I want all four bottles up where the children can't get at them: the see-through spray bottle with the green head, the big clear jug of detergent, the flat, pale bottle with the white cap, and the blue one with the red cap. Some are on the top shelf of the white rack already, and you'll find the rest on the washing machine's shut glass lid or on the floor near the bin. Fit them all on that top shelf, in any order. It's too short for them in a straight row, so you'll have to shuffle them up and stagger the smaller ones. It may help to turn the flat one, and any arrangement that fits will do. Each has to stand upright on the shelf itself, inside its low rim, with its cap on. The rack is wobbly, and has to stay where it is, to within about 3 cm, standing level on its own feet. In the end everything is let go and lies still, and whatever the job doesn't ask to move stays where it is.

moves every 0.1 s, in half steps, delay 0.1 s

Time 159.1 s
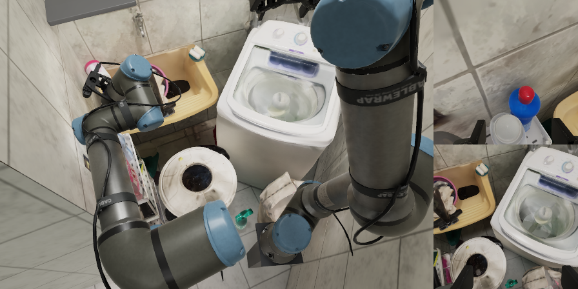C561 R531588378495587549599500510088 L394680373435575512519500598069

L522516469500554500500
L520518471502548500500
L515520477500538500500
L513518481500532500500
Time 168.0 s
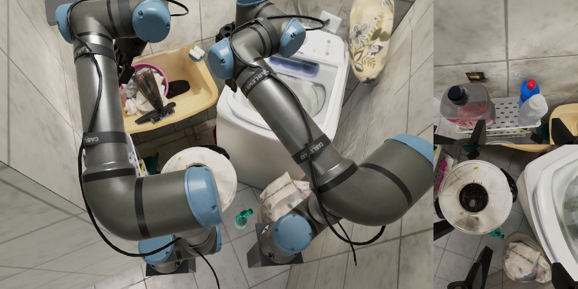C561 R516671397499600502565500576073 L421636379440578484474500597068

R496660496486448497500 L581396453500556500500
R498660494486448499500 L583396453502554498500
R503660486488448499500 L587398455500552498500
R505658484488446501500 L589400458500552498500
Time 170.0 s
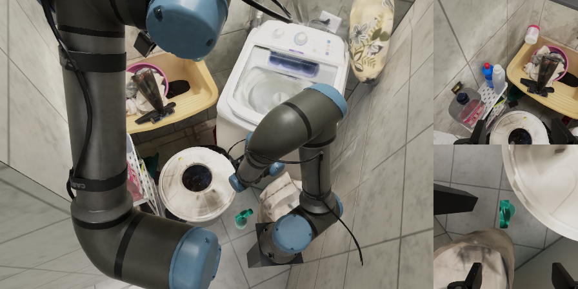C561 R537806364498599485446511583073 L463591360449580532553500585068

R524638435492496503500
R516636437492498503500
R506630442490500503500
R499626446490502501500
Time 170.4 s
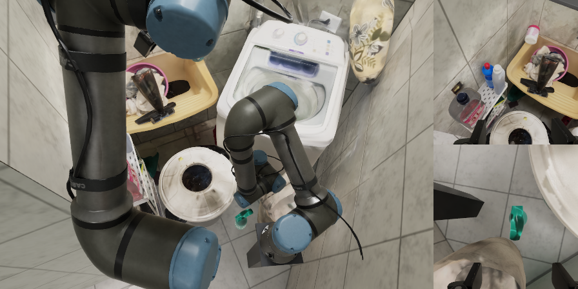C561 R540831352496598481444514582073 L463591359449580532553500585068

R497618450490500501500
R497616450492498501500
R499610454496494502500
R499606456498492502500
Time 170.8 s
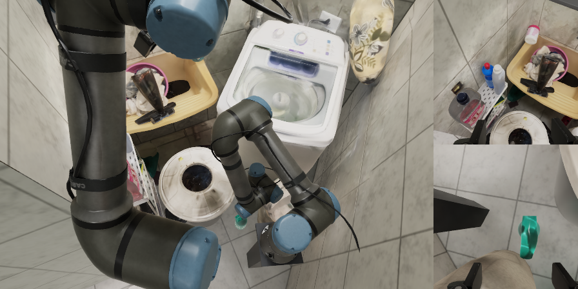C561 R540849345495597476444517581073 L463591359449580532553500585068

R500600464500488502500
R502600468502486504500
R501596478504484504500
R503594484506484504500
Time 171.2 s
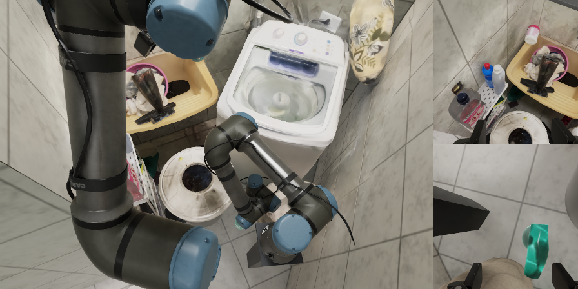C561 R540870338495597476437516576073 L463591359449580532553500585068

R500588498506486502500
R502588504508490501500
R499576512508496501500
R499568512508498501500
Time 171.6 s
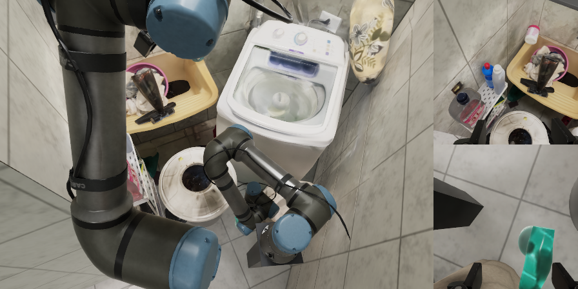C561 R540885338496598480432512572073 L463591359449580532553500585068

R499546512
R500500500500500500500
R500500500
R502498498
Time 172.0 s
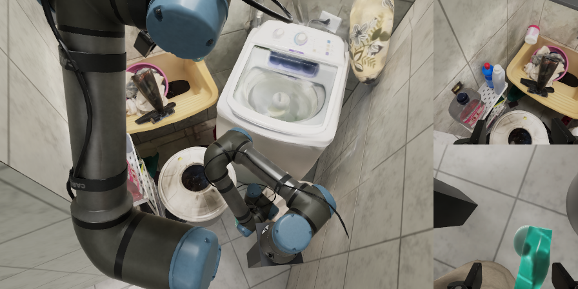C561 R539887339494598481431510572073 L463591359449580532553500585068

R502492496
hold
hold
R500500502500492502515
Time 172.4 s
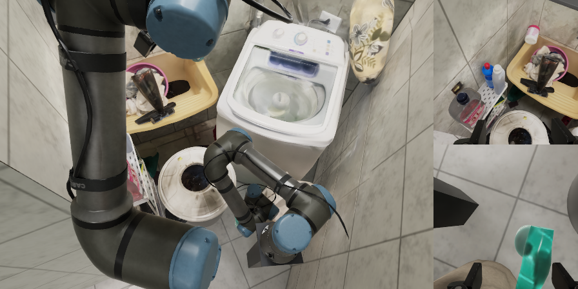C561 R539886338494598481431510572073 L463591359449580532553500585068

R500500500500484502515
R500500500502478504514
R500500500502478504500
R502502500502478504500
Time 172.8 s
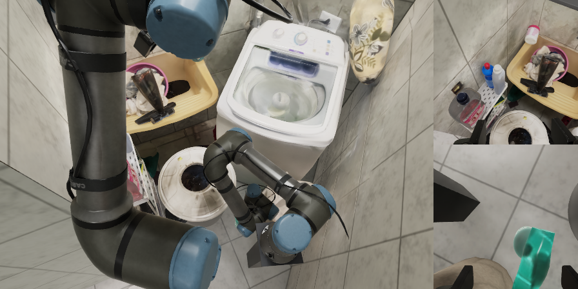C561 R539886339494598482424508564088 L463591359449580532553500585068

R504504498502480504500
R502504498502484502500
R502506500502488502500
R502506500500490502500
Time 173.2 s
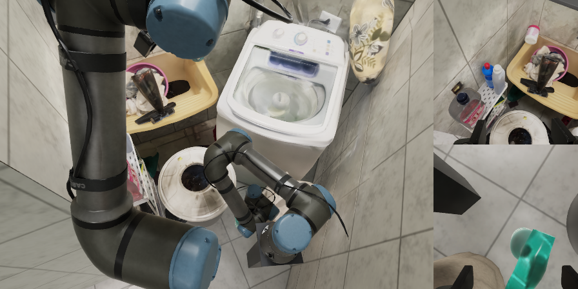C561 R539886339495598482417506556088 L463591359449580532553500585068

R502508500500492502500
R500506498
R500506498
R502506500500498500500
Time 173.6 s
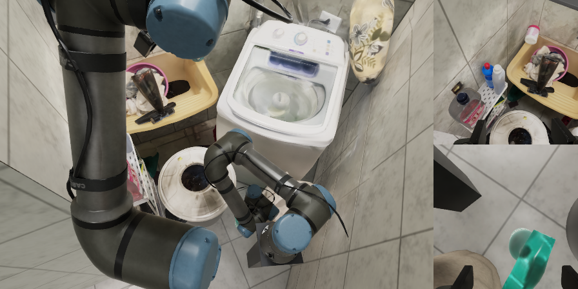C561 R539887339494598482415505553088 L463591359449580532553500585068

R502506500
R502506500502498500500
R502506500
R500506500502498500500
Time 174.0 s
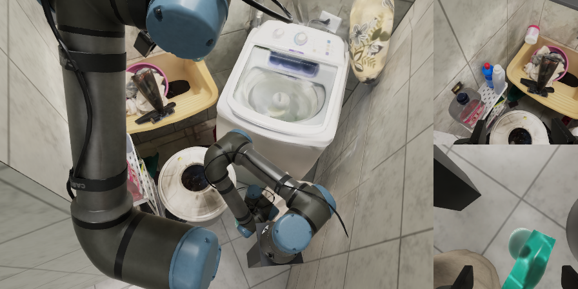C561 R539888339494598483415504552088 L463591359449580532553500585068

R500506500
R502508498500496498500
R502508500
R502508500
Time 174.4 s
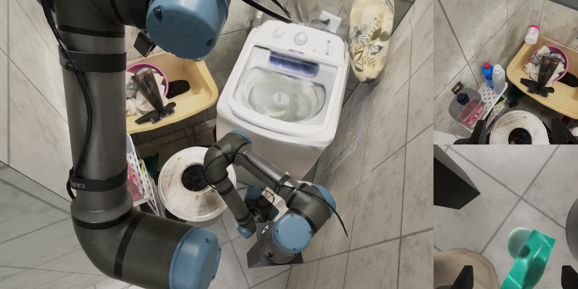C561 R539889339495598483414504551088 L463591359449580532553500585068

R502506500
R502506500500498500500
R502506500
R502506500
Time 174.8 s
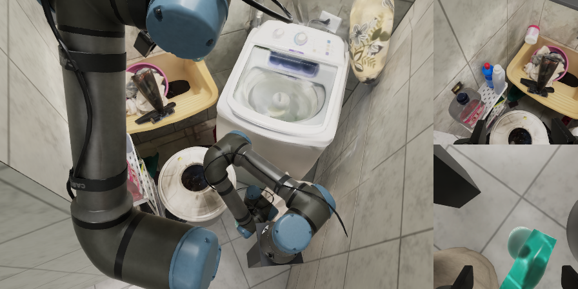C561 R539890339495598483413504550088 L463591359449580532553500585068

R502506500502498500500
R502506500
R500506500
R500506500
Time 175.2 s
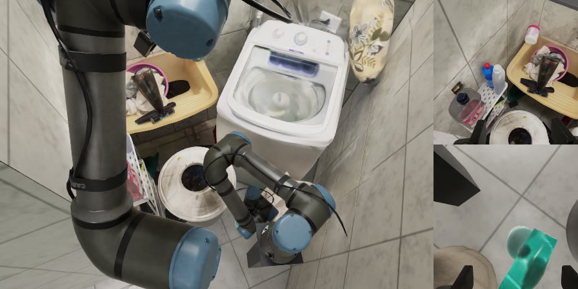C561 R539891340495599484413504549088 L463591359449580532553500585068

R500508498
R502508500500498500500
R502506500
R502506500
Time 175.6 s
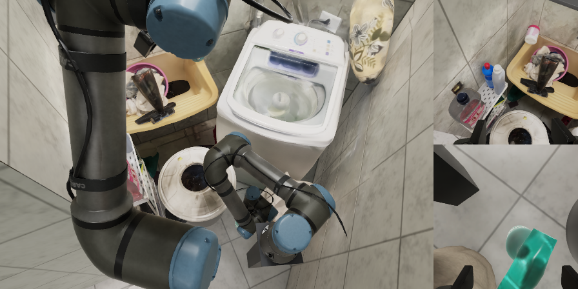C561 R539892340495599484413503548088 L463591359449580532553500585068

R500506500
R500506500502498500500
R502506500
R502506500
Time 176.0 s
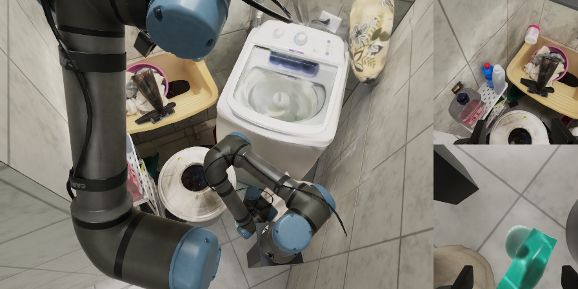C561 R539893340495599485412503548088 L463591359449580532553500585068

R500506502
R500506500
R500506500
R502506500502498500500
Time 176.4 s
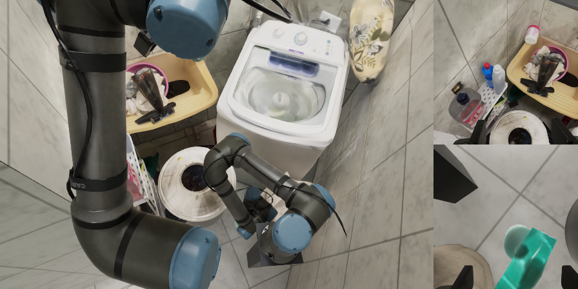C561 R539894341495599485412503548088 L463591359449580532553500585068

R502506500
R502506502
R500506502
R500506502
